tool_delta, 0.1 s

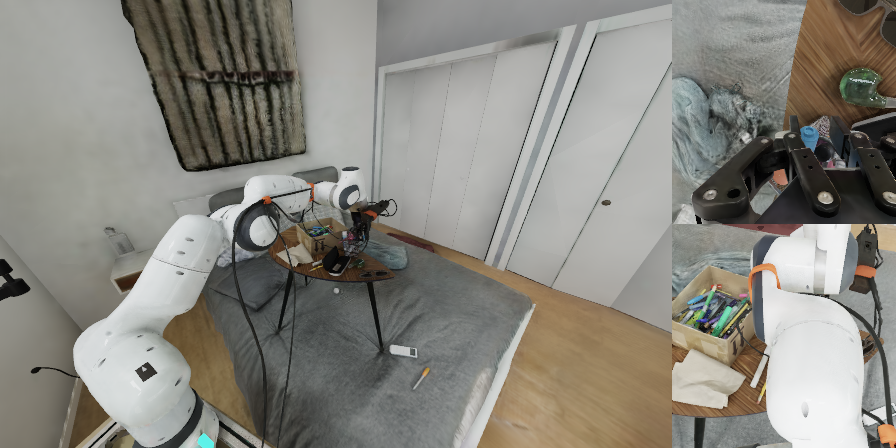R 128 481 909, 22 96 19, -68 28 -68, 33. Camera 614, 0 41 91, 100 1 0

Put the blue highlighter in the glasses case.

R499495502502499500501
